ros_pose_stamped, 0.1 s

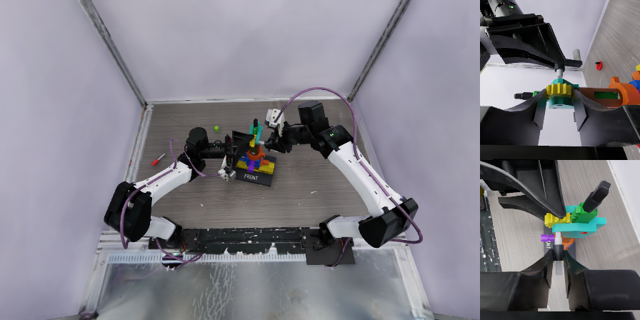R 274 -72 285, 29 81 -51, 96 -26 12, 18. L 283 -8 279, 0 -100 -3, -10 3 -99, 45. Camera -164 11 956, 49 2 -87, -1 -100 -3
right_pose: {position: {x: 0.2743, y: -0.0725, z: 0.2852}, orientation: {x: -0.670, y: -0.551, z: -0.425, w: 0.258}}
right_gripper: {position: 0.0178}
left_pose: {position: {x: 0.2831, y: -0.0083, z: 0.2793}, orientation: {x: 0.036, y: -0.717, z: 0.695, w: 0.036}}
left_gripper: {position: 0.0452}

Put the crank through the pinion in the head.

right_pose: {position: {x: 0.2755, y: -0.0692, z: 0.2861}, orientation: {x: -0.664, y: -0.554, z: -0.428, w: 0.265}}
right_gripper: {position: 0.0000}
left_pose: {position: {x: 0.2833, y: -0.0082, z: 0.2795}, orientation: {x: 0.037, y: -0.717, z: 0.695, w: 0.035}}
left_gripper: {position: 0.0000}
